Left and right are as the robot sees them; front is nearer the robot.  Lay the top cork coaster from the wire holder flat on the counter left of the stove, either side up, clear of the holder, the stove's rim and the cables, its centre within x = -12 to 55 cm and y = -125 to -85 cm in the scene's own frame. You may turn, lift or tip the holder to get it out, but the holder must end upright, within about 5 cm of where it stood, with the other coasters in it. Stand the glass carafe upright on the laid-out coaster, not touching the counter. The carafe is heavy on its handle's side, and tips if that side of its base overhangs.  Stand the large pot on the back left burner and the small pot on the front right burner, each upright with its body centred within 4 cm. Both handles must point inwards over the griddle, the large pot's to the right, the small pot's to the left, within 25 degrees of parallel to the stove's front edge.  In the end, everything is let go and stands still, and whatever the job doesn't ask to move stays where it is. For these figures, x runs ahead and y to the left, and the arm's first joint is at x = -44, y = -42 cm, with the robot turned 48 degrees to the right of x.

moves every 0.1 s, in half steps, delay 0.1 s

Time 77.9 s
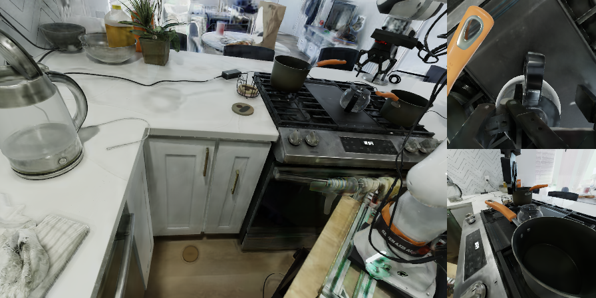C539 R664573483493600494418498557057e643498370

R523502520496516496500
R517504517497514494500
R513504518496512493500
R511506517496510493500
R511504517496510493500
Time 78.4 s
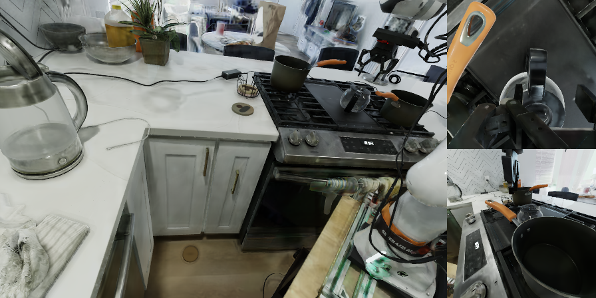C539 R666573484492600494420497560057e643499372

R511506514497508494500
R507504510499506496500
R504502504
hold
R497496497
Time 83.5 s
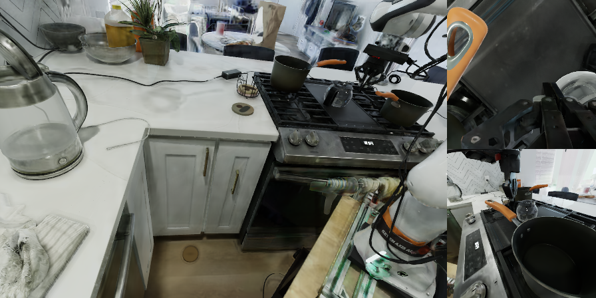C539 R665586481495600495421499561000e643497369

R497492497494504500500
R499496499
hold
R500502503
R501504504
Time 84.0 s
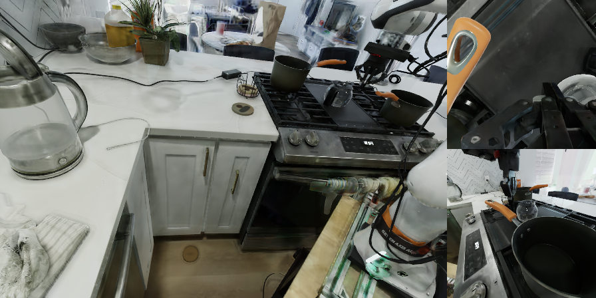C539 R664585480494600493422500562000e643497369

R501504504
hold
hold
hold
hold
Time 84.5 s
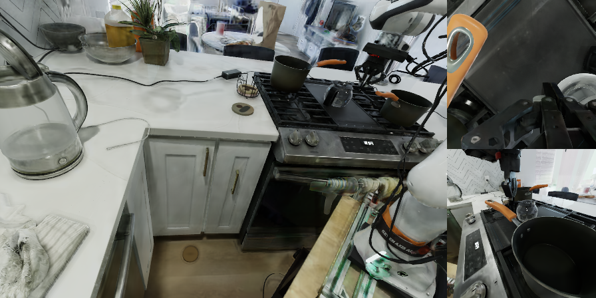C539 R664585481495600492422501562000e642498370

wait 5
R475486514506506497540
R453474530510512493540
R455474528510512493540
R446476537513514490540
R448482538514516489535
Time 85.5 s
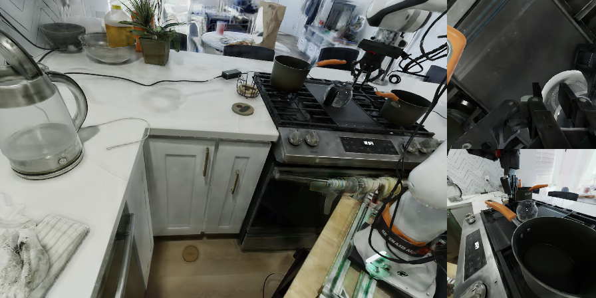C539 R659583484496600494425501566027e641498370

R451484541516516487526
R460488534513512490516
R466492531511510492507
R473496530511508492500
R477500528511508492500
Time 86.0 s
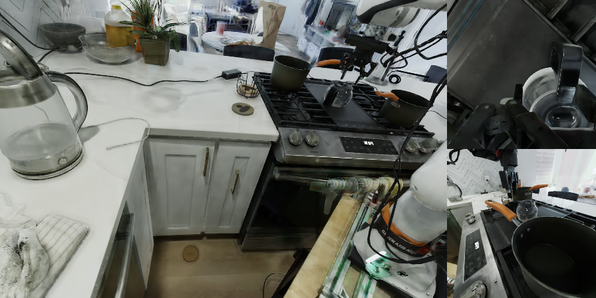C539 R651580488501600499431501572057e639498370

R479502527510508493500
R480504525510506493500
R483504525508506494500
R483506525508504494500
R482506527508504494500
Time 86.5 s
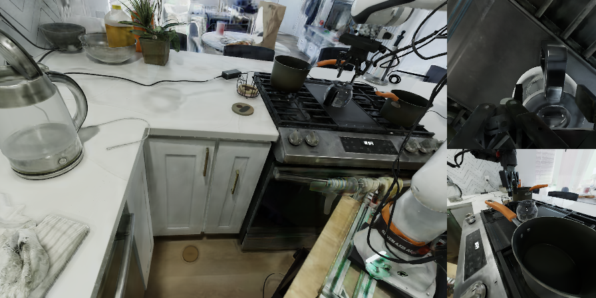C539 R648579491504600502434501575057e638498370

R486506525507504493500
R490504521507502493500
R494504520507500496500
R497504517506500497500
R499504516506500497500
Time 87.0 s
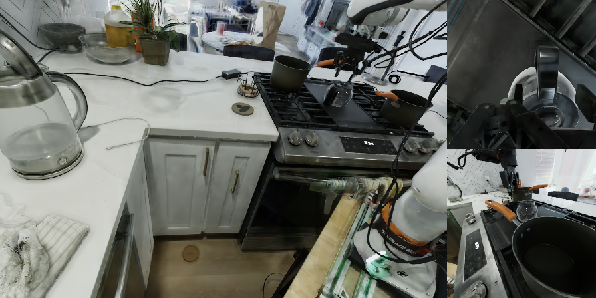C539 R646580492506600503436501577057e637498371

R499504516506500497500
R499504513
R497504508
R500502503
hold
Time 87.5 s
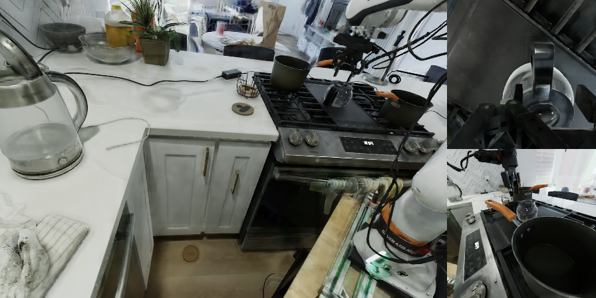C539 R646580494507600505436501577057e637498371

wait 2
R490520487
R482538476500498500500
R480560475
R482572473
R487570476
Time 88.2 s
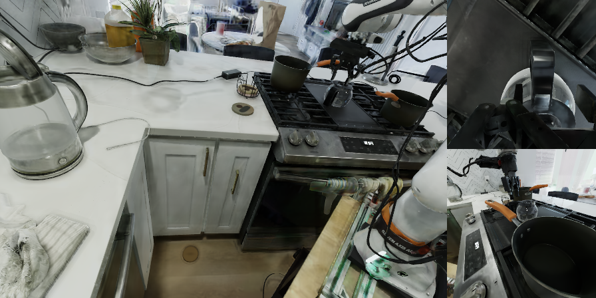C539 R644587493508600505435501576057e636499371

R493564482
R494552486
R496544490
R494528492
R494516494
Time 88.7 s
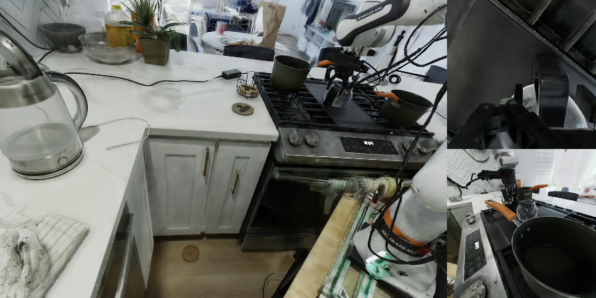C539 R643597492508600505435501576057e636499372

R494506494500500503460
R494502494500500503460
R494502494500500503460
R494502494500500503460
R494502494500500503467
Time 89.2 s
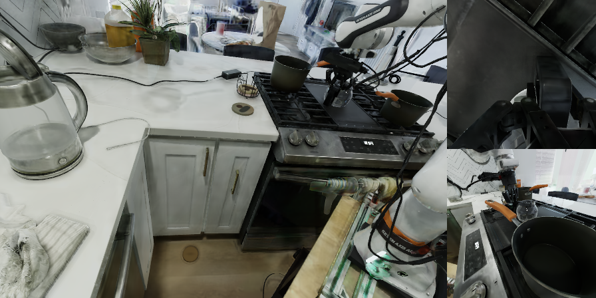C539 R643597492508600505435501576030e636499372

R494502494500500503473
R494502494500500503473
R494502494500500503473
R494502494
R496502496
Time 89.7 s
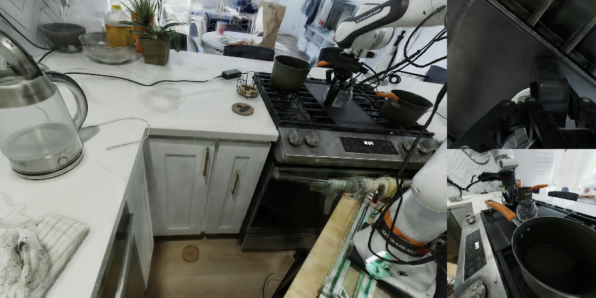C539 R643597491508600506435501576027e636499372

R497502494
hold
R500490497
R501480499
R503462500
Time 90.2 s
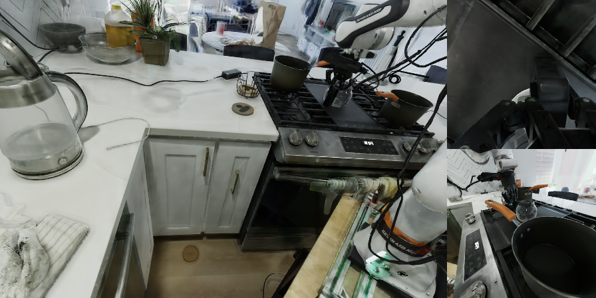C539 R642597491507600506435500576027e636498371

R503446500
R504424499
R506406500
R507416504
R508436506
R510458504
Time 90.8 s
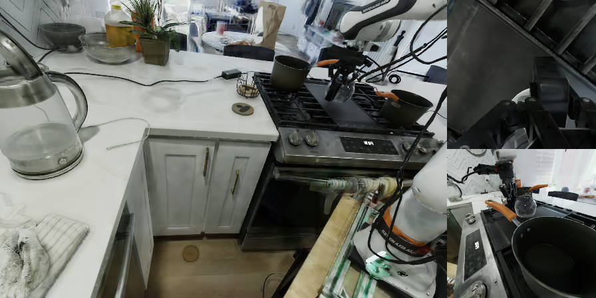C539 R641590490505600506435498576027e637497368

R511472506
R511474506
R511474506
R511476508
R511482508
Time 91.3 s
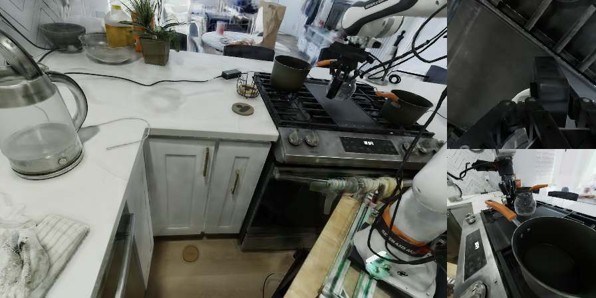C539 R642586490505600506435499576027e637497368

R508492506
R507500504
R503506503
R501506504
R500506503
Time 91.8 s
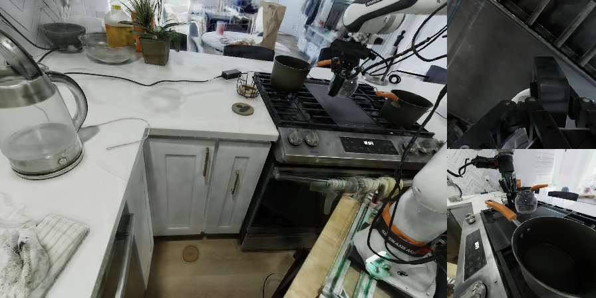C539 R643585491506600505435500576027e637497368

hold
hold
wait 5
R477500480500492500490
R456500459500482500490
R455502458500482500490
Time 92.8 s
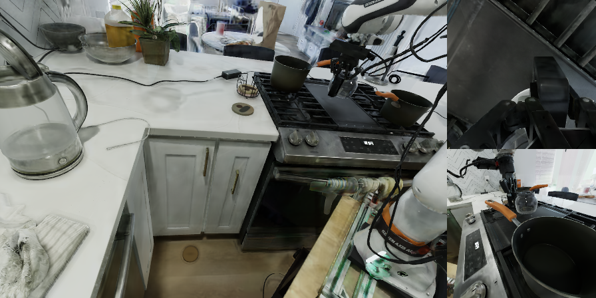C539 R642585491508600505434501575027e637497368

R439502442500476503490
R432500432501474504490
R426500424503468503490
R441500435504474504490
R435500441504472504490
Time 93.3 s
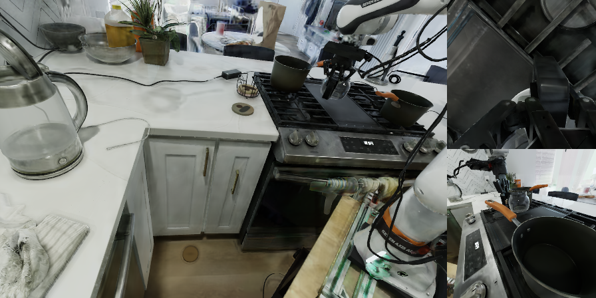C539 R631586483508600504426503567027e637495363

R429502443504470504490
R418504443504466504490
R434506453506472503490
R429506458506472503490
R426504458506470503490
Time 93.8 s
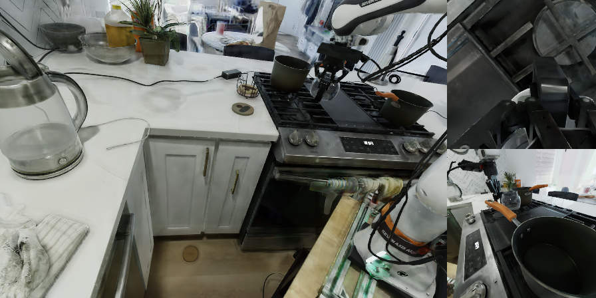C539 R618586475506600505416503555027e638493357

R415504458504468504490
R432504463504474504490
R429504466504472504490
R425504468504470504490
R414504465504468504490
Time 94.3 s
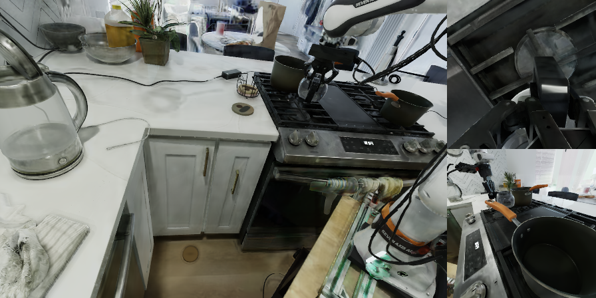C539 R604587469505600505409503541027e637492354

R428502470504474504490
R425502470504472504490
R424504472504470504490
R414504470504468504490
R429506475504474504490
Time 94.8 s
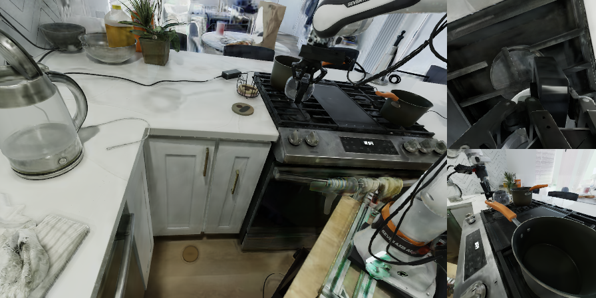C539 R590587465504600507403502526027e635492353

R424506475503474506490
R421508475501472504490
R409510475501468504490
R424510480501474504490
R418510483501474504490
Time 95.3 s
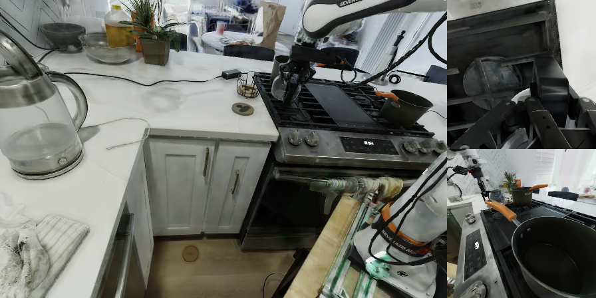C539 R578587460503600507401503512027e634493353

R415508483501472504490
R404506480501470504490
R419506484500476506490
R417506482500474506490
R418508480500474506490
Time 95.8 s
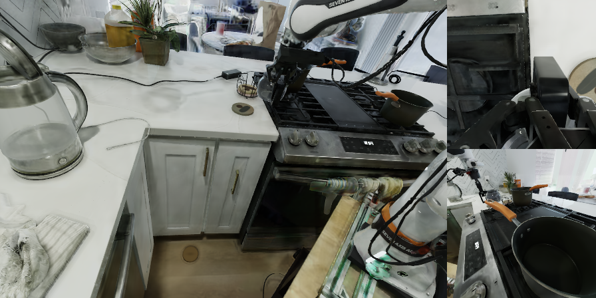C539 R564588455503600508400503498027e630493354

R417506479500474506490
R419506479499476507490
R438506486499482507490
R448506487499484507490
R453506490499486507490
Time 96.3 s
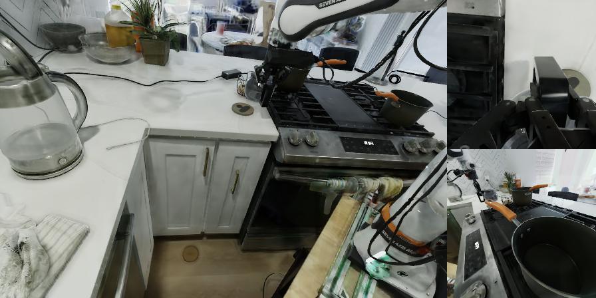C539 R553588451502600509401503485027e627494355

R455504489499486507490
R456504490499486507490
R459504490499488507490
R462504490499490507490
R462504490499490507490
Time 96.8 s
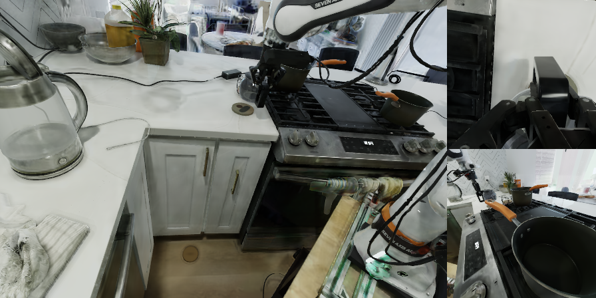C539 R548588450502600509402503480027e625495356

R462504490499490507490
R466504492499490507490
R472504494499492507490
R477504497499494507490
R480504497499496507490
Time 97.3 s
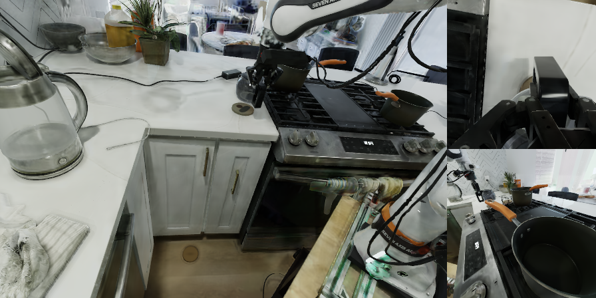C539 R546589449501600509403503477027e624495356

R482504499499496507490
R484504499497496506490
R489504497
R493502499
hold
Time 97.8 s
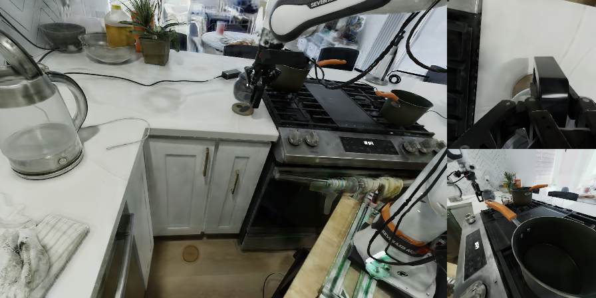C539 R543589448499600508403501475027e624495356

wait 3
R501516499
R501532499
R501534499
R503540497
R506540494
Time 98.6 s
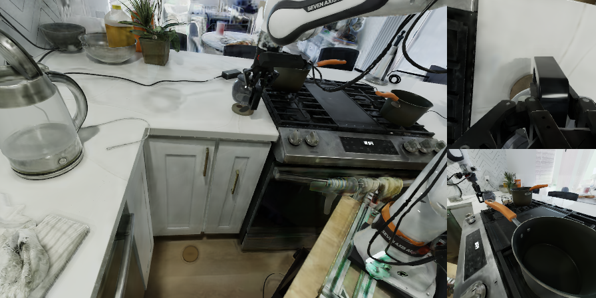C539 R542592449498600508403500475027e623496358

R507536493
R507526493
R507522493
R507520493
R507518493
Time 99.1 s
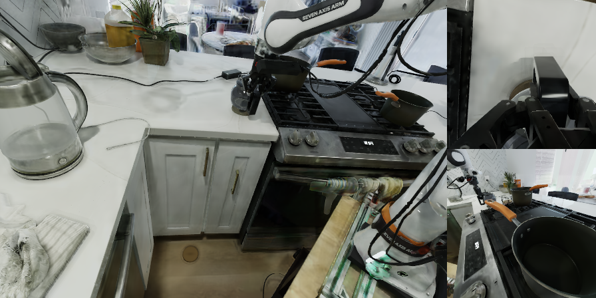C539 R542597449498600508403500475027e621497359

R507520493
R508522494
R508520494
R508516494
R508510494
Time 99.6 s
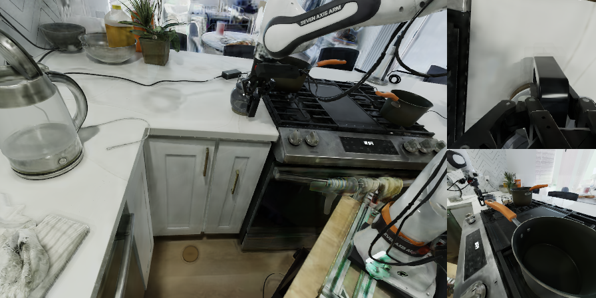C539 R542600449498600508403500475027e621497359

R508506494501502501531
R510504493501502501531
R510502493500502500531
R511502492500502500522
R511502492500502500512
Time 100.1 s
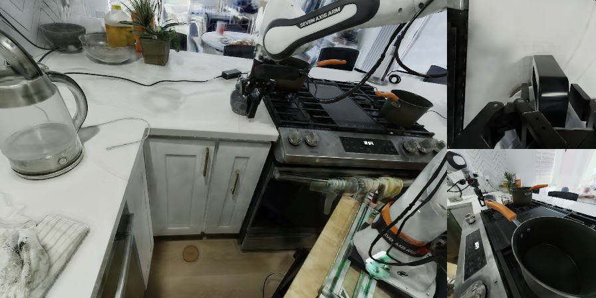C539 R542601449498600508403500474054e621497359

R510502493
R507502496
R504500499
hold
hold
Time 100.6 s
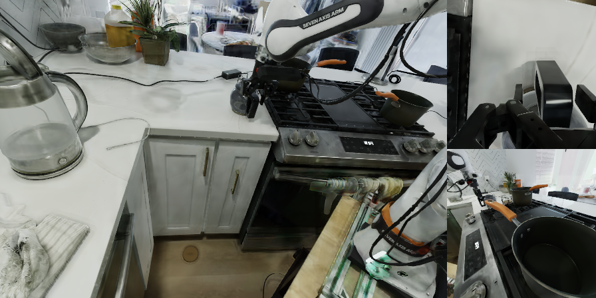C539 R543601448498600508403500475057e622496358

hold
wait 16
R499480501
R499460501
R500440500
R506424494
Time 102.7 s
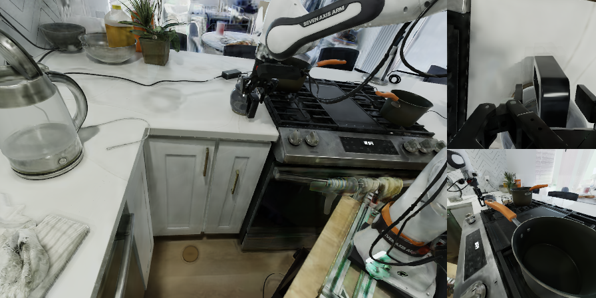C539 R542598449496599510403499475057e623496358

R510410484
R514400477496500496500
R514402475496498496500
R516408473496498496500
R513438476496498496500
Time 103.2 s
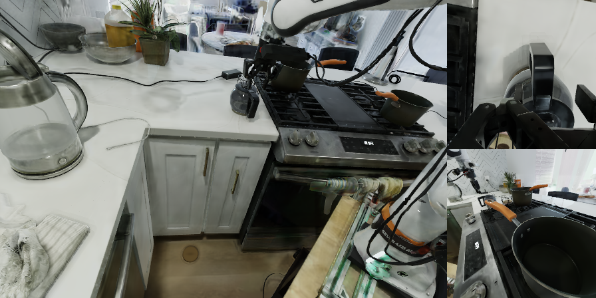C539 R542583449496599510403499476057e625495355

R511466480496498496500
R511486483496498496500
R510496484496498496500
R510498484496498496500
R510498484496498496500
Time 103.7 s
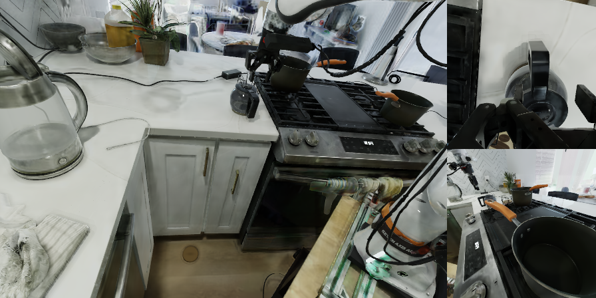C539 R543578448496599510403499476057e627494354

R507496487
R506494492
R503494494
R503496497
hold
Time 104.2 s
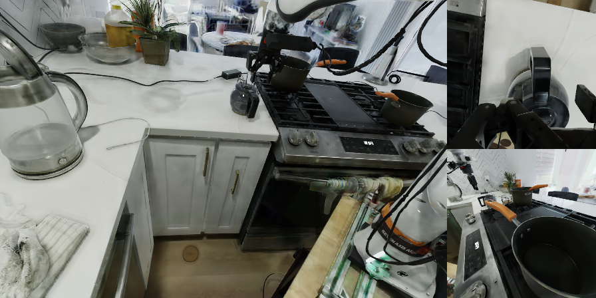C539 R544577446498600508403500475057e627494353

hold
hold
hold
hold
hold
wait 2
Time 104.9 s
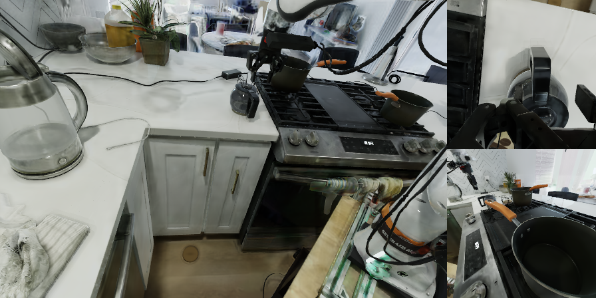C539 R544577446498600508403500475057e627494353

hold
hold
hold
hold
hold
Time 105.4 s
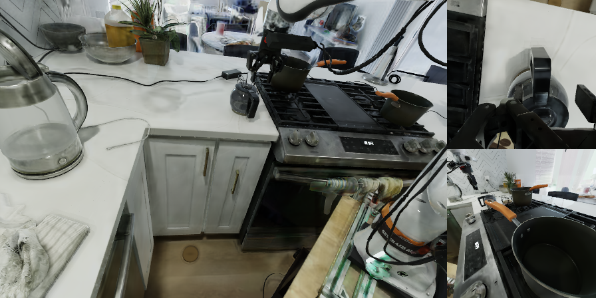C539 R544577446498600508403500475057e627494353

hold
hold
hold
hold
hold
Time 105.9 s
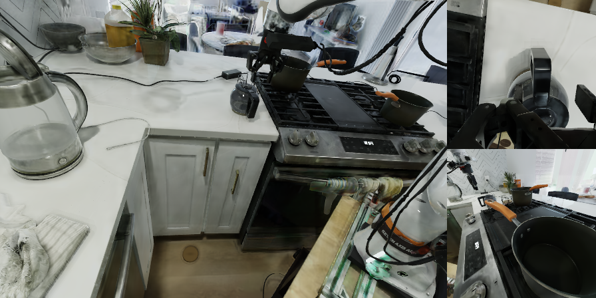C539 R544577446498600508403500475057e627494353

done
